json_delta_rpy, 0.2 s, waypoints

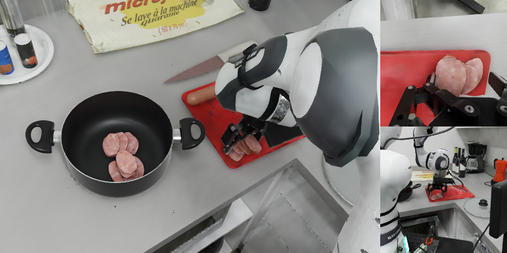R 536 -49 16, -7 15 -99, -43 89 17, 87. Camera 9 199 857, 57 -12 -81, -6 -99 10

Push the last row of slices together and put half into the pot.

{"arm": {"position": {"x": 0.5, "y": -2.3, "z": 0.0}, "rotation": {"roll": -0.2, "pitch": 0.2, "yaw": 0.1}, "grip": 1.00}}
